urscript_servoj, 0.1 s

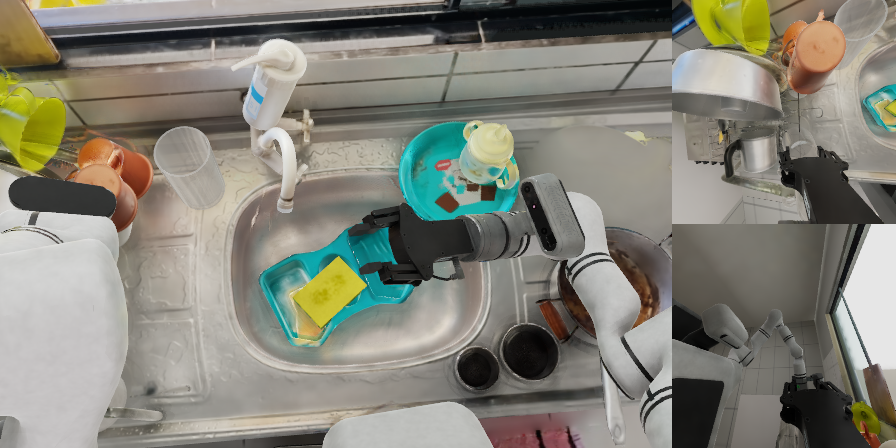R joints 42 111 -100 -28 -26 -108 66, 290 10 333, -17 86 49, 98 18 3, 38. L joints 47 59 73 110 15 26 -176, 280 376 172, 5 32 -95, -12 -94 -32, 60. Camera 107 58 928, 34 -3 -94, -8 -100 0
servoj([0.7307, 1.9426, -1.7470, -0.4954, -0.4544, -1.8773, 1.1593]) # right
rq_move(100) # right
servoj([0.8278, 1.0266, 1.2774, 1.9238, 0.2614, 0.4597, -3.0670]) # left
rq_move(8) # left

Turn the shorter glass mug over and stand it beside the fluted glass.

servoj([0.7757, 0.9979, 1.2941, 1.9006, 0.2624, 0.5310, -3.0576]) # left
rq_move(73) # left
